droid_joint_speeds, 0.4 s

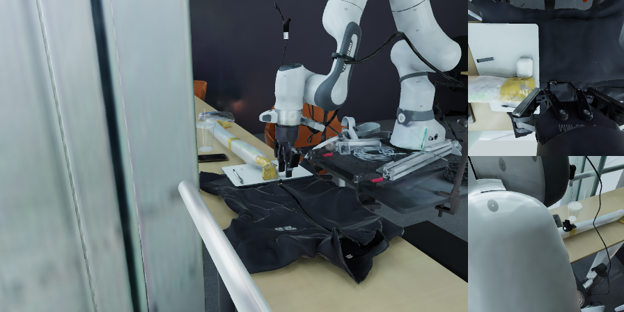R joints 0 29 3 -127 -5 157 7, 542 30 79, -1 0 -100, 0 100 0, 48. Camera 1060 985 534, -31 -88 -35, -94 33 0

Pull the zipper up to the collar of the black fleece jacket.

[0.01, 0.08, -0.01, 0.01, 0.00, 0.08, 0.01, 0.62]
